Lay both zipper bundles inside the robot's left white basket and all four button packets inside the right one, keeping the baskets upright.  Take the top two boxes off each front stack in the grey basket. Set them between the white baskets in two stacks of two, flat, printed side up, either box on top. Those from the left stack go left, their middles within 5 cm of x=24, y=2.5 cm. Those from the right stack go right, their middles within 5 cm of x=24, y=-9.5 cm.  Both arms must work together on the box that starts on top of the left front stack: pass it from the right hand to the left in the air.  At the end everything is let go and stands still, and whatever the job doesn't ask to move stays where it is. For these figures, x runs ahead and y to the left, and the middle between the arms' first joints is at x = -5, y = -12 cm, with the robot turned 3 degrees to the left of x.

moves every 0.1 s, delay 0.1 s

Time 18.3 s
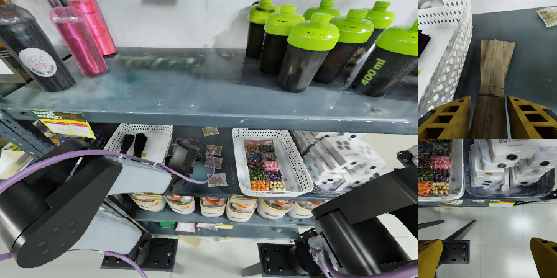C547 R607591295501589546600499499093 L470634353481558579598515512035

hold
hold
hold
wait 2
L504476503510504499490
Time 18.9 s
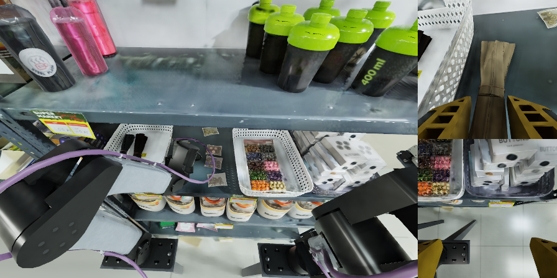C547 R607591295501589546600499499093 L470634354481558579598515513035

L508452505519508498490
L511434504526511497490
L513427504529512496490
L514429502529513497490
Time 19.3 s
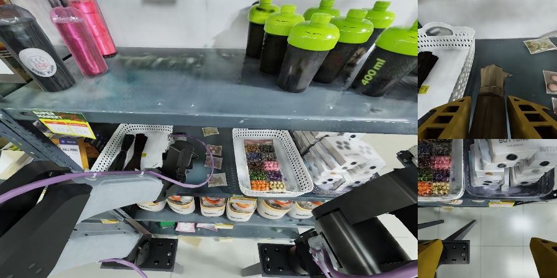C547 R607591295501589546600499499093 L471620354488542590599508509035

L514432501528514497490
L510436501527513498490
L505438503526512497490
L483455509520504499490
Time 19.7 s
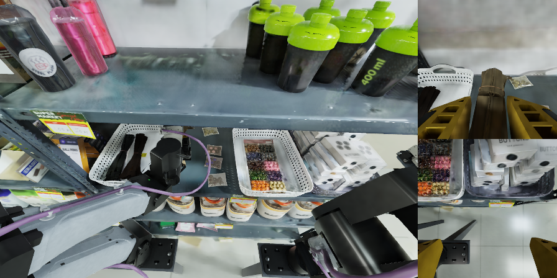C547 R607591295501589546600499499093 L473599354497515599600501502035

L462471515514496500490
L449485518509491501490
L448492518506490502490
L451502520501492503490
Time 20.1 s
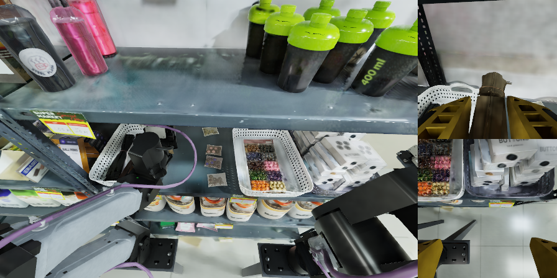C547 R607591295501589546600499499093 L458589359486501599599498514035

L454509522498493504490
L461527521488497506490
L468539520480501508490
L485545515474510508490
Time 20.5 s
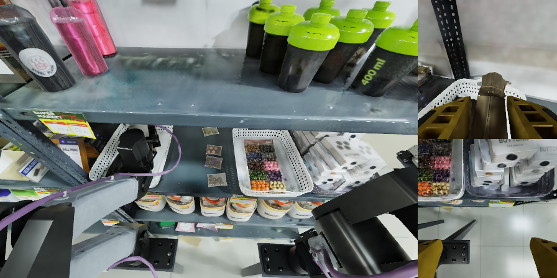C547 R607591295501589546600499499093 L439597363470509595595503530035

L498554510469516507490
L509559501468523503490
L512562494467526499490
L512560486469526494490
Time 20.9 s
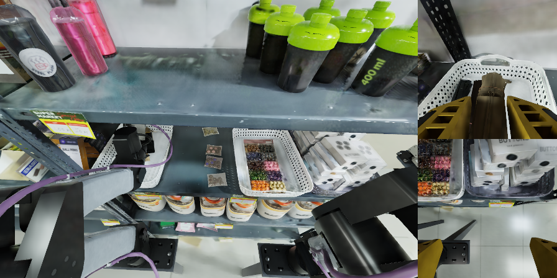C547 R607591295501589546600499499093 L434611364476533591597515520035

L512555481471526489490
L509551486476520487490
L505549491479514487490
L508546500482511488490
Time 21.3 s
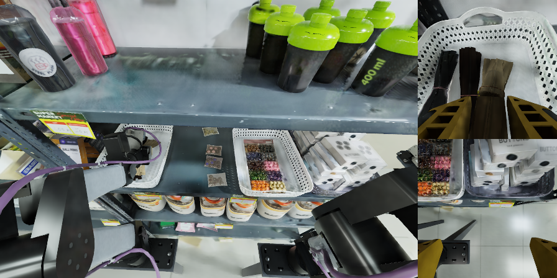C547 R607591295501589546600499499093 L433627358492558581599511502035

L509541505484509490490
L509525507490508493517
L507514505495507494517
L508514497495506495515
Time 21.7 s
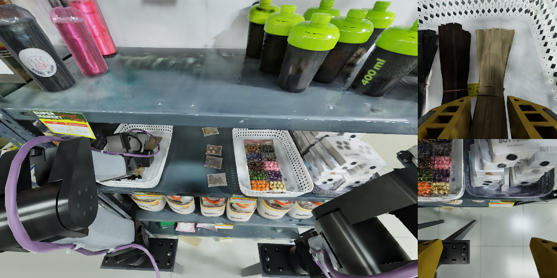C547 R607591295501589546600499499093 L433636360499568574600505497043

L508511497495505495500
L507510497496505496500
L507509498496505496500
L505499497500504497500
